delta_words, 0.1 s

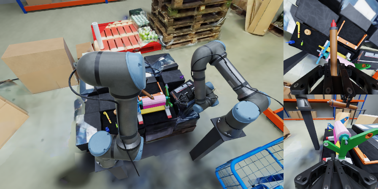R 287 1012 677, -84 50 -19, -22 0 98, 0. L -8 863 706, 10 99 -2, 71 -6 70, 25. Camera 1146, -1 79 61, 100 1 0

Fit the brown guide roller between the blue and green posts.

R right 0 tipaway 0 L right 13 up 1 near 9 ccw 6 close 24
